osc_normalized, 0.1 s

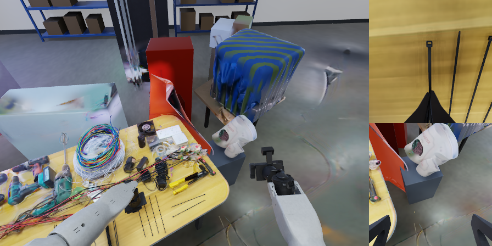R 602 -292 292, 79 -7 -61, 2 -99 13, 89. L 497 294 46, -2 0 -100, 40 -92 0, 2. Base. Camera 156 60 1013, 70 0 -71, 0 -100 0

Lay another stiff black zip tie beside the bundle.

[0.000, 0.000, 0.000, 0.000, 0.000, 0.000, -0.99, 0.011, 0.021, 0.007, 0.005, -0.003, 0.005, 1.00, 0.000, 0.000, 0.000]
